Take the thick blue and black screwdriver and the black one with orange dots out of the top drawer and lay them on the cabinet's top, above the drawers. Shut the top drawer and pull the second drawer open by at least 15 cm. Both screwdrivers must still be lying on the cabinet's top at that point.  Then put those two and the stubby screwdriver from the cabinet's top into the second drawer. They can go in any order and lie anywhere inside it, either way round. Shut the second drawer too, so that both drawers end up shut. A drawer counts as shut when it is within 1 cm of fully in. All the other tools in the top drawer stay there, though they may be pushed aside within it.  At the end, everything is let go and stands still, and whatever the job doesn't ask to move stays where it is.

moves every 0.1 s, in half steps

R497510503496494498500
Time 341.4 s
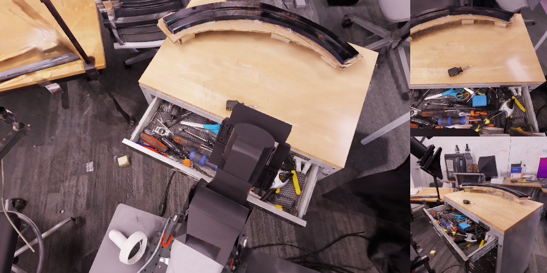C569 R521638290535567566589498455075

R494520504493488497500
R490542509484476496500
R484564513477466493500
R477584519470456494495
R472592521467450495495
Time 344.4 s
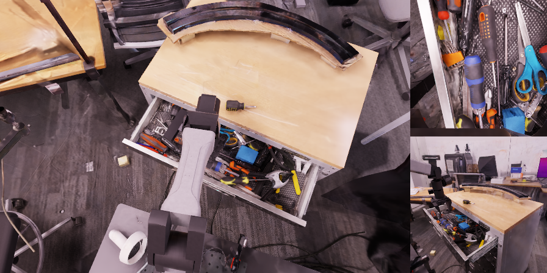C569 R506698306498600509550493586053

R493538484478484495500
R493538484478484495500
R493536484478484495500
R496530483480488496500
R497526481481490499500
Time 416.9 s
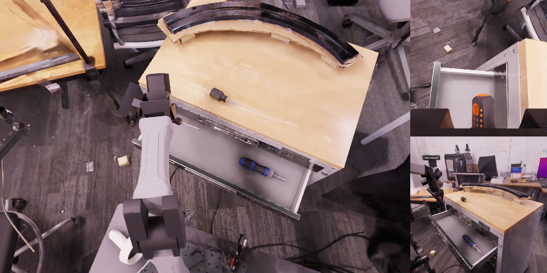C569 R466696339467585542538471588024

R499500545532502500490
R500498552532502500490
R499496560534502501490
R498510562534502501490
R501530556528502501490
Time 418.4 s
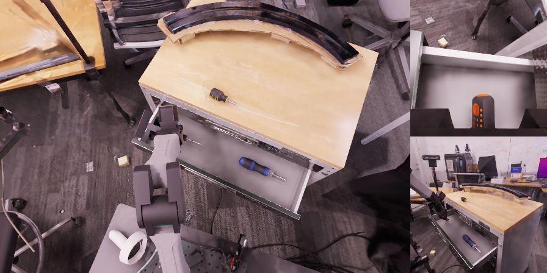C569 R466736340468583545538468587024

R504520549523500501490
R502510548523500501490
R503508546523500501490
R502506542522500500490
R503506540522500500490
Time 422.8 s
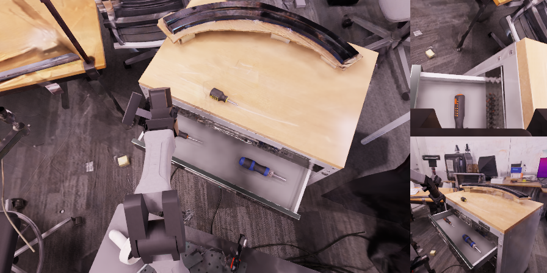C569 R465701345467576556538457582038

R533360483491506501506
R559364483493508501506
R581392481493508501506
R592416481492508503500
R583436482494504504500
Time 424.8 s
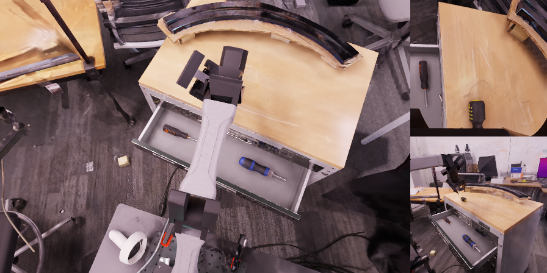C569 R508675352473576559551460576052

R500508500496498505500
R495512502496498505500
R493516506496498505500
R492518503496498505500
R492512503496498505500
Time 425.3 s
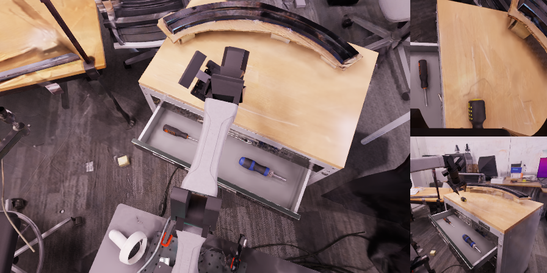C569 R509677352473577558552461576052

R493506501
R493504501
R492504499
R492504499
R490504498
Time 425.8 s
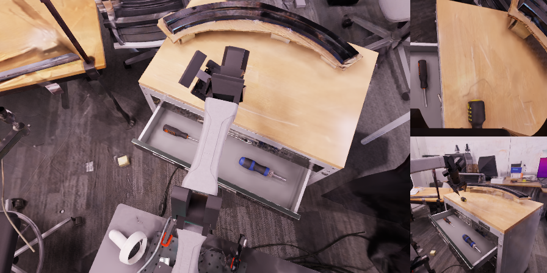C569 R509677353472577558552462576052

R493502497
R494500498
R496500498
hold
hold
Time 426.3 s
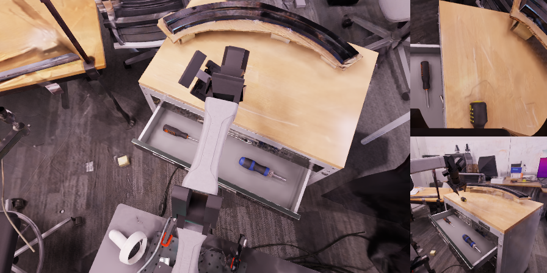C569 R508677353471577557552463577052

hold
R506510502498498499500
R509520504
R511536511496496498500
R511546515494494498500
R512548518495494496500
R511534511
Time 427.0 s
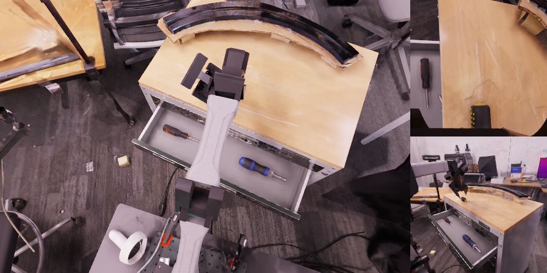C569 R508685355469579553550466580052

R508520507
R505512509
R504514510502500496500
R504520512
R503520514
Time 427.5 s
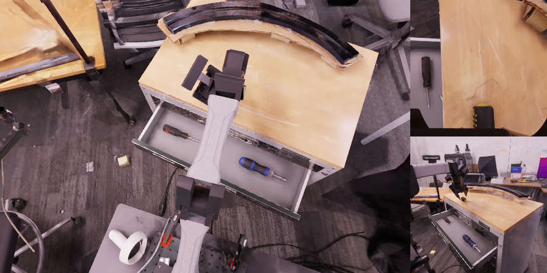C569 R508687355469580552550467580052

R504524517
R504528517500502496500
R504524517
R505518515
R505504515502502494500
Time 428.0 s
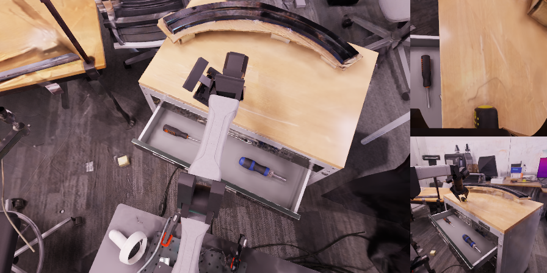C569 R508691355468580550550469581052

R505498515505502493500
R505498513505500493500
R504500510502502494500
R504500510502502494500
R503500508502502494500
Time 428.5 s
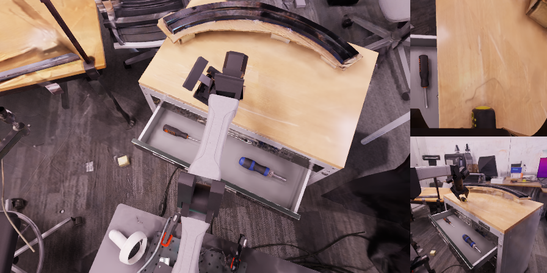C569 R509691356469580551550468580052

R503498508
R504500506
R502500505
R502500505
hold
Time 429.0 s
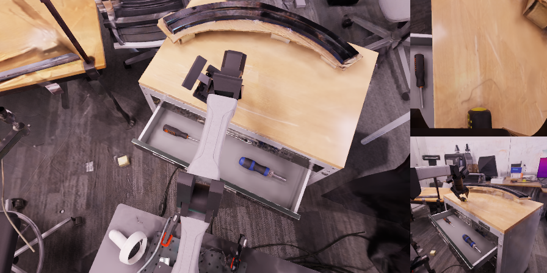C569 R509691357471580553550466580052

R502504496
R500502496
R500500496
R500500496
R500500496
R500500496
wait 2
R500500496499500502460
R500500496499500502460
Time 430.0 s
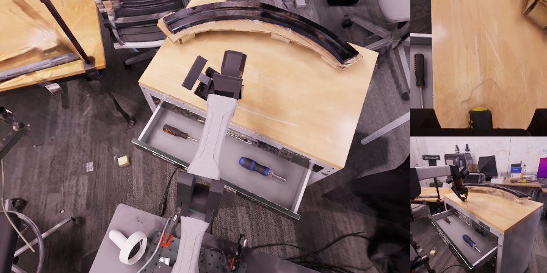C569 R509691357472580552550466580034

R499500497499500502472
R499500497499498502481
R499500497499498502481
R497500497499498502481
R496480490502498501490
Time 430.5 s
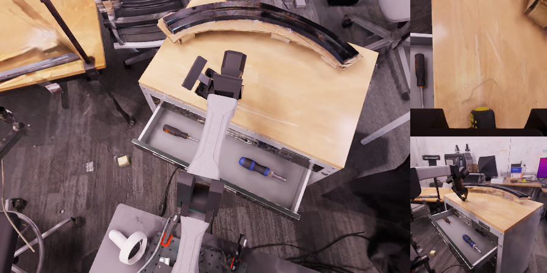C569 R509691357471580552550466580030

R497458481504498502490
R501436470508496501490
R505414461510496502490
R505404441514494502490
R505396429519490497490
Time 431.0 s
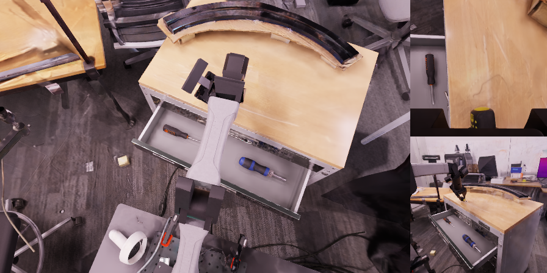C569 R508688349469581549551470581030

R502404432521488496490
R495418444525486493490
R489442448525484491490
R483462441522484489490
R488486450522484489490
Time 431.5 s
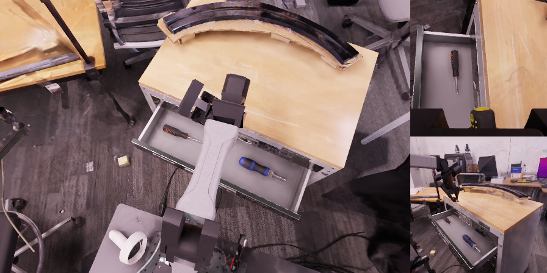C569 R506683333466581548547471583030

R494500463524486488490
R498510473524488488490
R505524498524490488490
R511532520525492491490
R516538535527494492490
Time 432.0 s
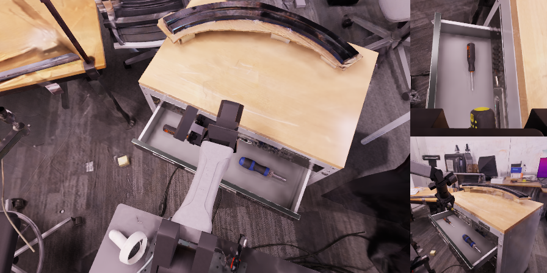C569 R503696322465582545542470586030

R517518537525494491490
R515526537523494492490
R515540537522494494490
R514568529517496494490
R512556522512496496490
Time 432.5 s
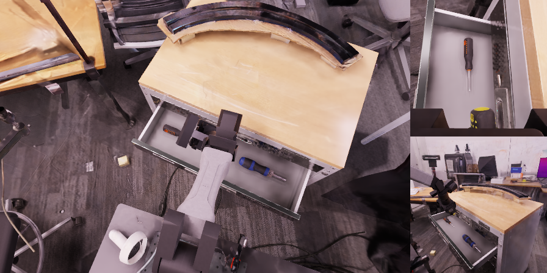C569 R503707324466580549541466585030

R512556524513496495490
R515550532517496494490
R515564532517496494490
R514550525513496495490
R512552524513496495490
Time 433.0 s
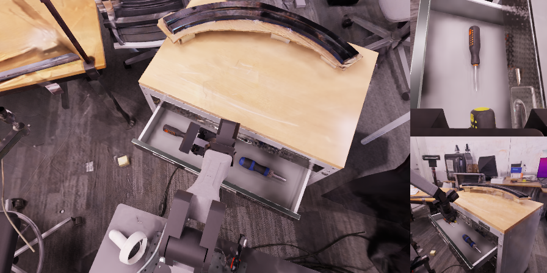C569 R503722324466581548541467585030

R513552527515496495490
R514556529516496493490
R512562522513496495490
R511552522513496495490
R514538525515496495490
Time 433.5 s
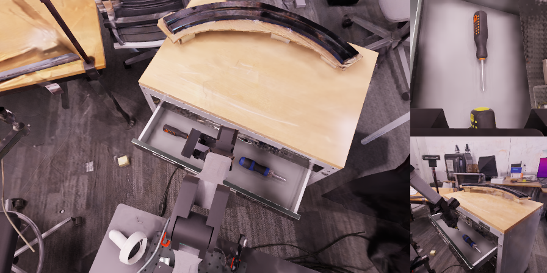C569 R504735324466580549541466585030

R513526527515496495490
R512520524515496495490
R511516520513496495490
R510514517512496496490
R509514515510496496490
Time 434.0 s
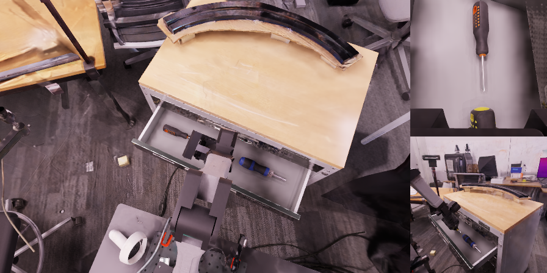C569 R504740326466579551541464584030

R507510514510496496490
R508510512510496497490
R508512512510496497490
R508510512508496497490
R507506509508496497490
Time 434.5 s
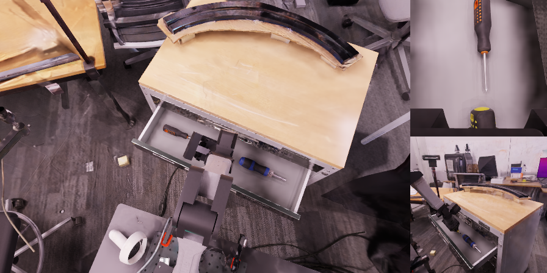C569 R504743326467579551541464584030

R506500511508496497490
R508496512510496496490
R506496511508496497490
R507498509508496497490
R505498509508496497490
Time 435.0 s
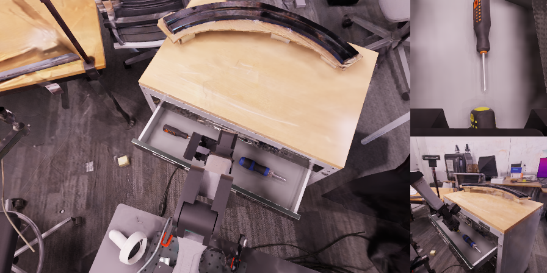C569 R505743327467579552540461583030

R504498506
hold
hold
hold
hold
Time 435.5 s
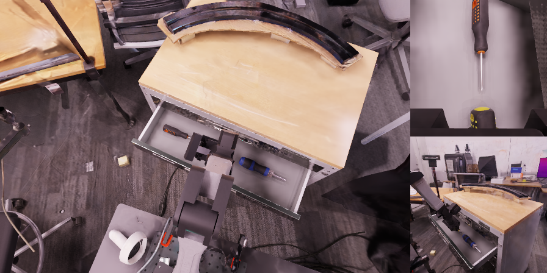C569 R505743328467577554538459583030

hold
hold
R501502498497502501514
R501502498497502501513
R501500498497502501512
hold
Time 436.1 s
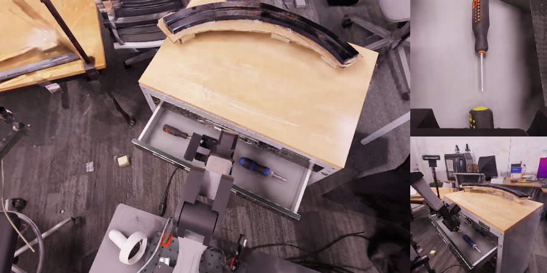C569 R505743328467577554538459583041

hold
hold
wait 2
R501472503503500499500
R503442510508500497500
R500414504508500497500
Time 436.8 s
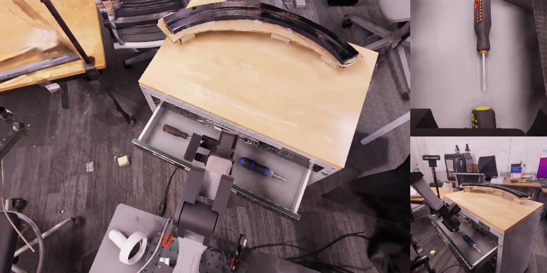C569 R505742327466578553539460583042

R498386499510502497500
R495356491510504491500
R490346481508508486500
R467366459500514478500
R445390443492520471500
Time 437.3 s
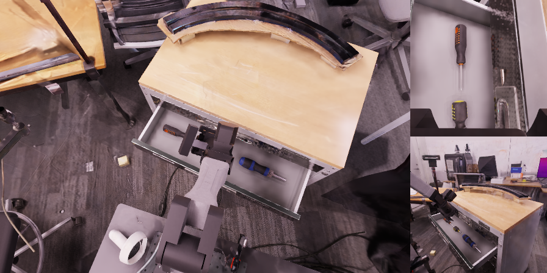C569 R504716327474575560538451578042

R421444433488520471500
R421484433485522474500
R436508435486526475500
R467508450489526478500
R466496456496524477492
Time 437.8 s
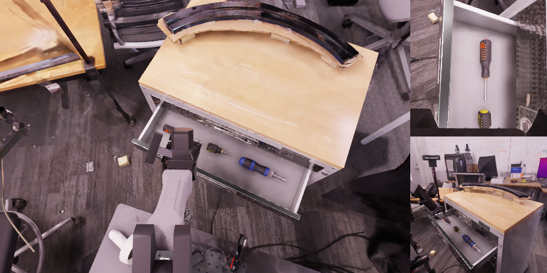C569 R486715317486584553535454581039

R459486462501524477492
R446486458502524473500
R455484467505520478500
R459484464505522478495
R460484460503524477500
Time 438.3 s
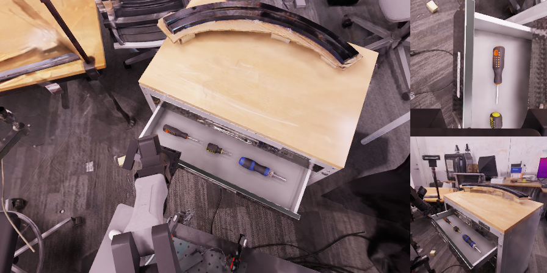C569 R473716311500585552534451580030

R449486455504524476500
R457486463502518479500
R462502467504520480500
R464516472505522478500
R454528470503522477500
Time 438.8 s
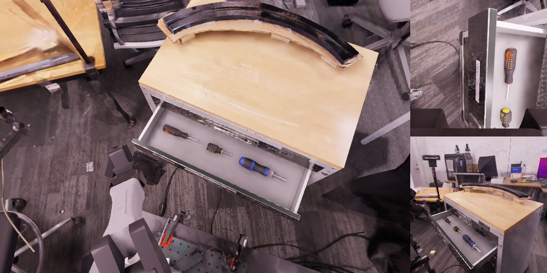C569 R462719304514586550533449579030

R459516479505516483500
R474526489507514488495
R488540497511514489495
R489560500510514491500
R485546505513510495500
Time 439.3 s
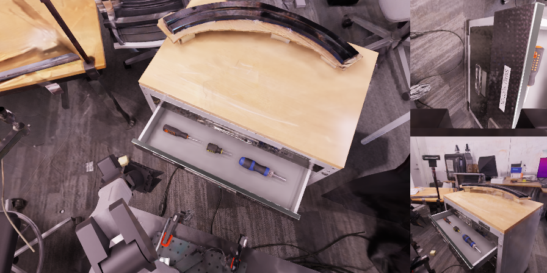C569 R458730298524586545533449580025

R486544523515506500500
R494546541519504501500
R502548544516504502500
R509528558514502502500
R517500576516502502500
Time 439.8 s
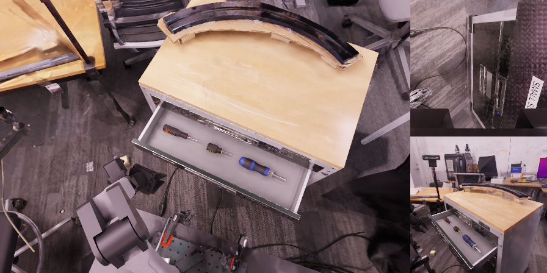C569 R459742300526586544534449579024

R512484587518500503500
R506482585516496502500
R508486575513494501500
R511490569509492499500
R518492578509492499500
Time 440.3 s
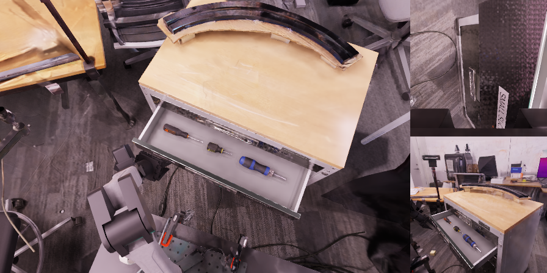C569 R463741312527584548536445576024

R525490597512494498500
R523490592513494499500
R527486598513494499500
R529486598514494497500
R525486592514494497500
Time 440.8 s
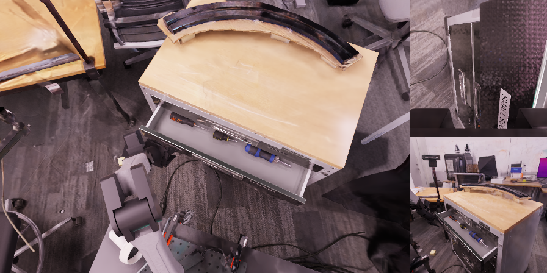C569 R469741325528582549535443575024

R529486598516494498500
R529486603516492498500
R525486597516492498500
R527486598516492498500
R528484596516492498500
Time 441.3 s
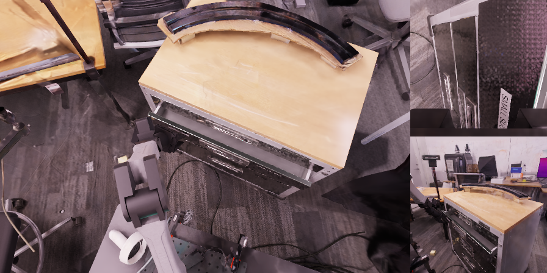C569 R475741338529580552534440572024

R520486584513492499500
R514484573512492498500
R509486558509492499500
R504486549507492499500
R503486546506494500500
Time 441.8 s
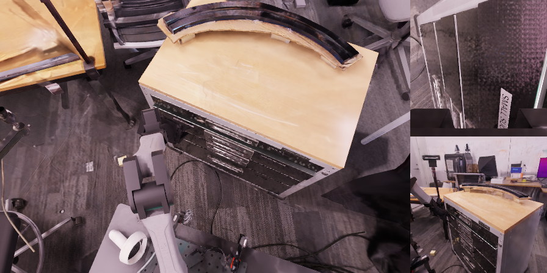C569 R480742347530578554533438571024

R503486546508494501500
R504486549508494501500
R504486549508492501500
R504486549508492501500
R505486552510492502500
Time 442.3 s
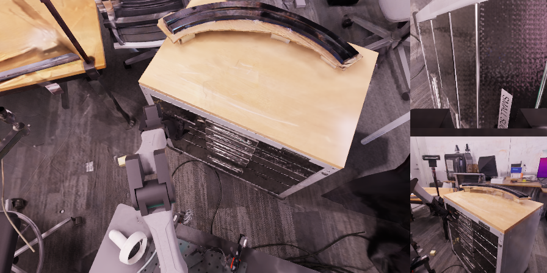C569 R481741350531580552533440573024

R500486543512494503500
R495484535516494504500
R484478513517494505500
R475474492517494505500
R465458470516494504512
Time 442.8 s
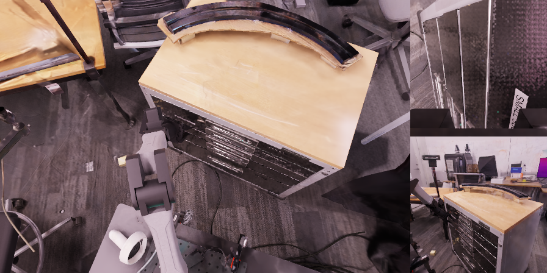C569 R481745346531581550532442575027

R460432466516496504512
R450408484519496506505
R454410507526498506500
R461412501521500506518
R468416483516502504518
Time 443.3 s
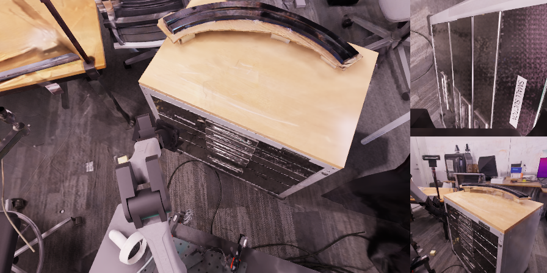C569 R476738340528581552531441574045

R475424477509502504515
R475428481508502501505
R480444490508502501500
R489460489506502500500
R494470489
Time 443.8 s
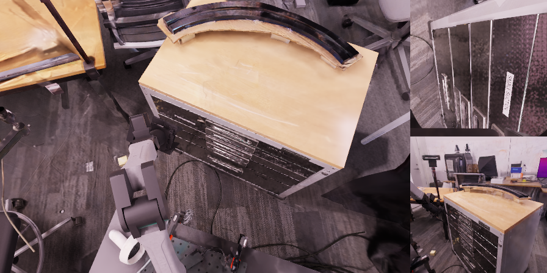C569 R474732337526580554533440573060

R495470491
R493466495505502498500
R493464497507502499500
R494466500507502499500
R496476500
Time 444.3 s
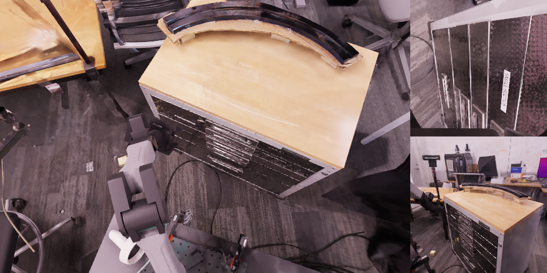C569 R473729336526579555533439572060

R500490500
R503502497
R503506497
R503504499
R501504498
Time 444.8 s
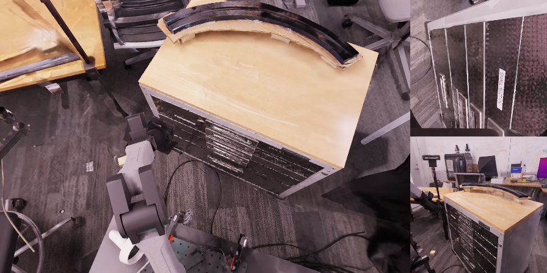C569 R473727336527578556533438571060

R501506498
R501506498
R500504500
hold
hold
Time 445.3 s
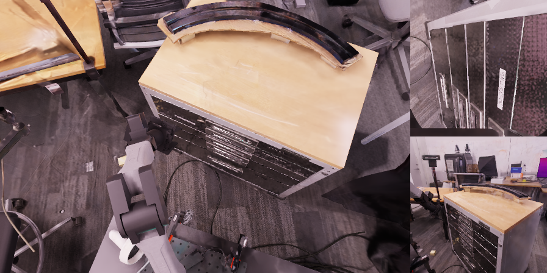C569 R473727336527578556533438571060

hold
hold
hold
hold
hold
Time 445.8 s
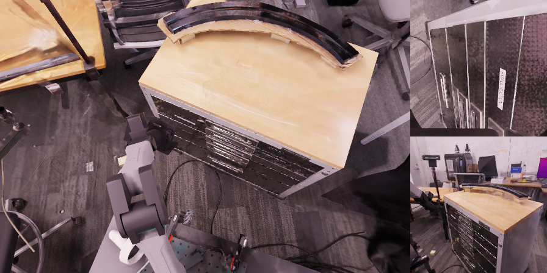C569 R473728336528578556533438571060

done
